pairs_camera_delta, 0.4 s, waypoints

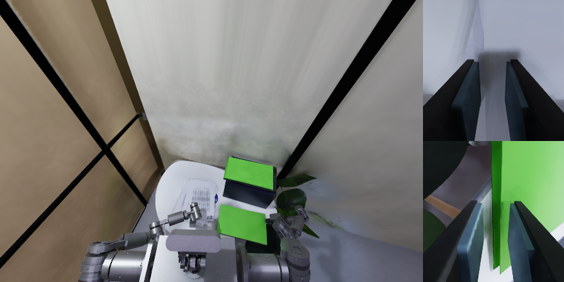R 445 634 1256, -66 40 64, -72 -57 -39, 16. L -141 608 1239, -10 67 73, 1 -74 68, 16. Camera 1362, 3 -67 -74

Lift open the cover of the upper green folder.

R: position x=-16 y=+20 z=-19 rotation rx=+0.8 ry=-3.1 rz=+3.3 grip=+1 | L: position x=+0 y=+0 z=+0 rotation rx=-0.1 ry=+0.3 rz=-0.3 grip=-14
